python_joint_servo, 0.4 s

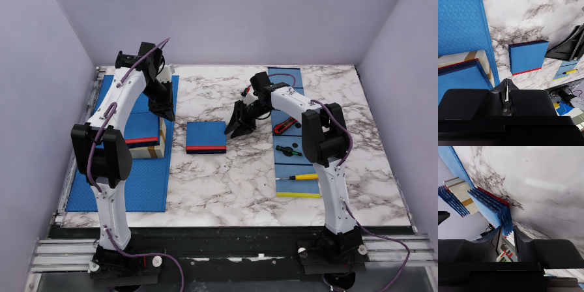R joints 18 139 109 -43 -42 31, 426 -34 35, -1 71 -71, -13 -70 -70, 26. L joints -12 125 121 -69 15 -11, 432 169 140, 20 -30 -93, -9 -95 28, 0. Camera -94 40 851, 49 -3 -87, -6 -100 0
right.servo_j([0.317, 2.418, 1.900, -0.744, -0.730, 0.547])
right.gripper.move(0.026)
left.servo_j([-0.209, 2.183, 2.109, -1.212, 0.267, -0.194])
left.gripper.move(0.000)

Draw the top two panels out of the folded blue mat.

right.servo_j([0.304, 2.405, 1.912, -0.660, -0.730, 0.557])
right.gripper.move(0.025)
left.servo_j([-0.227, 2.329, 2.290, -1.321, 0.341, -0.198])
